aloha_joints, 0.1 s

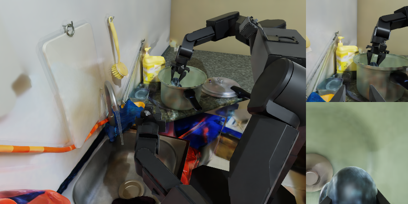R joints -73 70 89 -107 -37 51 35, 359 -300 119, 22 25 -94, 95 15 26, 33. L joints 22 -42 -37 100 49 -45 11, 359 81 219, 19 -95 25, -98 -19 1, 24. Camera 173 662 656, 25 -78 -57, -95 -31 0
[0.378, -0.737, -0.646, 1.744, 0.857, -0.786, 0.193, 0.24, -1.271, 1.220, 1.547, -1.862, -0.641, 0.882, 0.614, 0.33]

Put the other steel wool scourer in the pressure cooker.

[0.378, -0.737, -0.646, 1.744, 0.857, -0.786, 0.193, 0.25, -1.188, 1.189, 1.569, -1.814, -0.537, 0.822, 0.536, 0.28]
